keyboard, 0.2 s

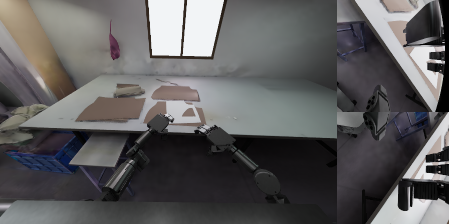R 240 561 409, -12 96 25, 5 26 -96, 124, tips -60 -28 152, -102 -169 146, -78 -190 142, -6 -90 64. L -21 577 536, 8 98 16, 16 -17 97, 129, tips -62 47 147, -94 191 126, -73 218 120, -11 105 33. Base. Camera 666, 1 61 79, 100 -1 0

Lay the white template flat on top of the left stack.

B 8 -2 0.0
